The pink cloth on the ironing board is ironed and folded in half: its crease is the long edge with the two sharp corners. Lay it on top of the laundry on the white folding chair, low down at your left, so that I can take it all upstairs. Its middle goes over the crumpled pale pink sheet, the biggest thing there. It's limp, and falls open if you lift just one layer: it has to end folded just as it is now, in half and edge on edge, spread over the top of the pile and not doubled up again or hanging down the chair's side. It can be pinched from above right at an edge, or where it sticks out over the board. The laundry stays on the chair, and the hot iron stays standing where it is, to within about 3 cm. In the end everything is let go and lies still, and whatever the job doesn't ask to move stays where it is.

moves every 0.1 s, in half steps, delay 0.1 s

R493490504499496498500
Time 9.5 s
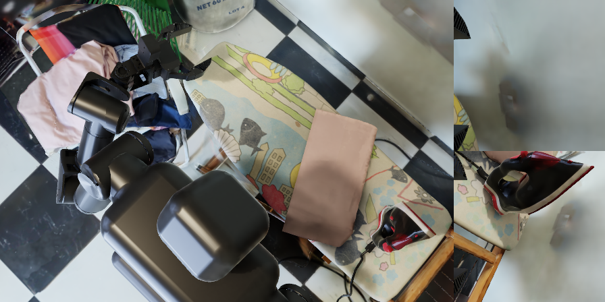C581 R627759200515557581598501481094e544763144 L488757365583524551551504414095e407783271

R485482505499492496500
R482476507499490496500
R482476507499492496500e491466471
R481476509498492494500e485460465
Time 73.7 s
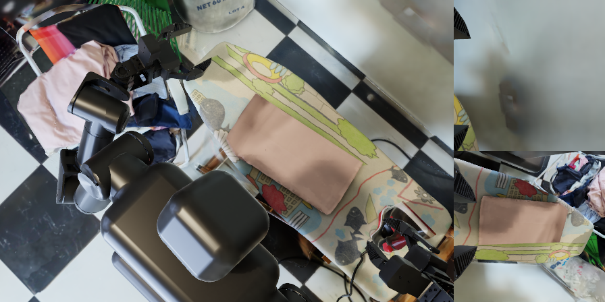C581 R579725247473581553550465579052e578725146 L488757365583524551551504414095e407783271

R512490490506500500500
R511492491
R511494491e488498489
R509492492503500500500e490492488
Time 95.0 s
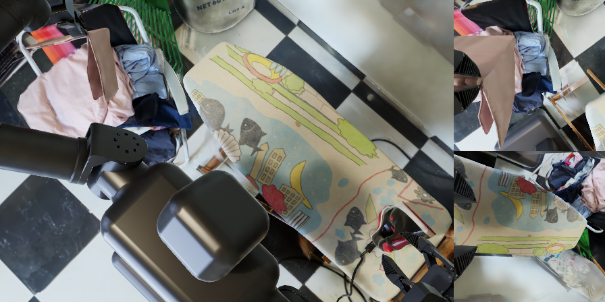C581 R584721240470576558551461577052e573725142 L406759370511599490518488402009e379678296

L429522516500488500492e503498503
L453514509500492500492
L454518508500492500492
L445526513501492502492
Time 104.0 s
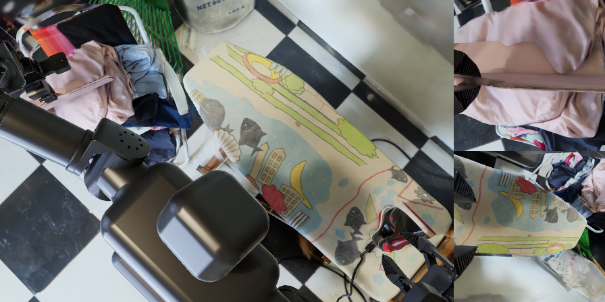C581 R585721240470576558551461577052e573725142 L359832349499600500544500410009e377695311

L520538475
L519538479
L521550479
L518538481
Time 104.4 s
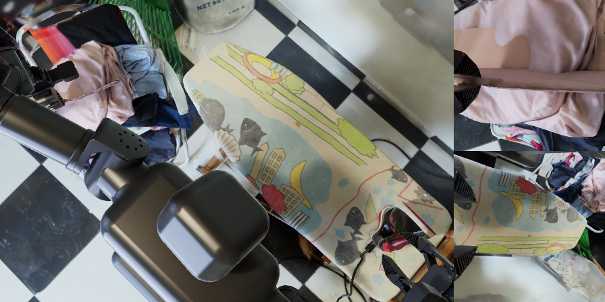C581 R585721240470576558551461577052e573725142 L364841345499600501544501410009e378700314

L517538483e510526523
L520550483e512534529
L518540481
L515532495
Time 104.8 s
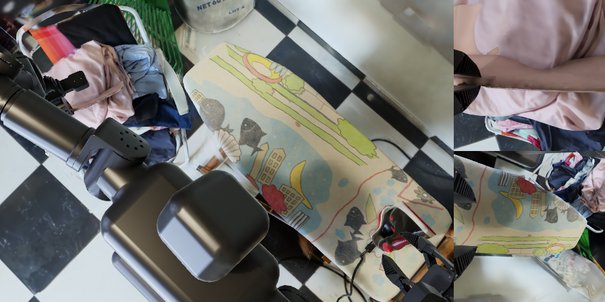C581 R585721240470576558551461577052e573725142 L368850340499600498545499411009e379706318

L514534504
L515536505
L508522501
L507518496
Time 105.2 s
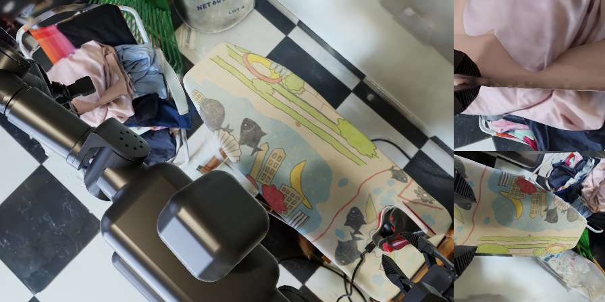C581 R585721240470576558551461577052e573725142 L370856339499600499545500410009e380711321

L507518499
L507518499
L508514501
L508512501
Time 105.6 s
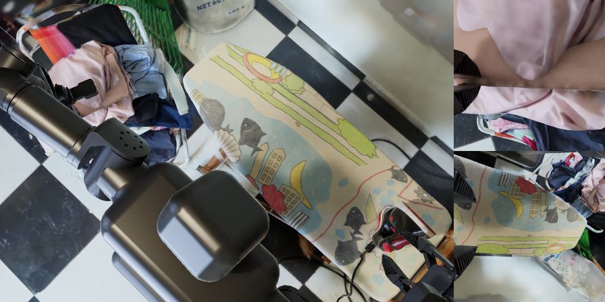C581 R585721240470576558551461577052e573725142 L371859338499600499545500411009e381714322

L508512501
L508512501
L508512501
L507508502
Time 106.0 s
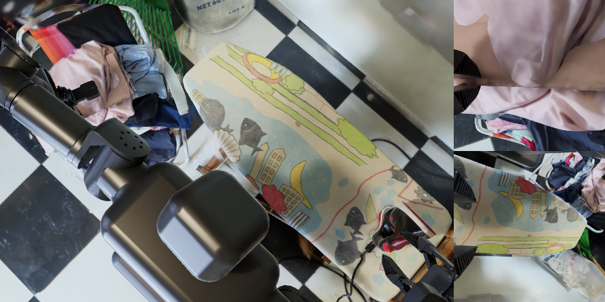C581 R585721240470576558551461577052e573725142 L372861338499600500545500411009e382716323

L506504500
L506502500
L504502502
L504500502
L504500502
L504500502
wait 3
L503500500500500497540
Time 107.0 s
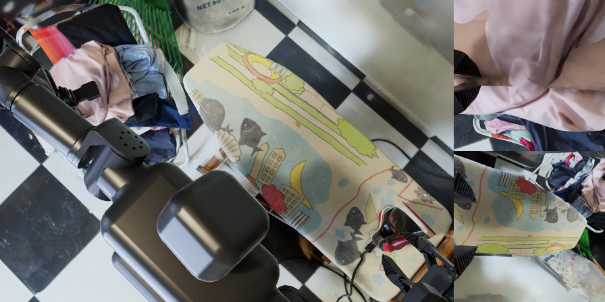C581 R585721240470576558551461577052e573725142 L372862338499600500545500410009e382717324

L502500499500500497540
L493500498498498501537
L490500495500498503519
L496500498501500502507
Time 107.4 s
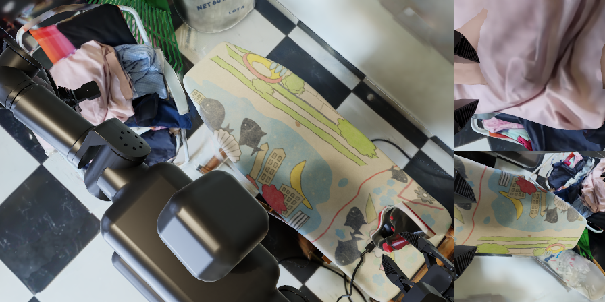C581 R585721240470576558551461577052e573725142 L373862338500600500545500411047e382717324

hold
hold
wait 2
L500464494
L502428490
